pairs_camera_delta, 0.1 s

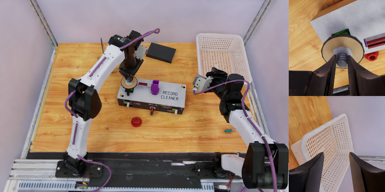R 301 -101 943, -36 -62 69, 26 -78 -57, 45. L -69 -87 984, 13 29 95, 85 46 -26, 20. Camera 974, 0 -50 -87

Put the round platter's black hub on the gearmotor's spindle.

R: rotation rx=-0.1 ry=+0.0 rz=+0.0 grip=+1 | L: position x=+0 y=-1 z=-2 rotation rx=-0.5 ry=-1.0 rz=-1.7 grip=-20
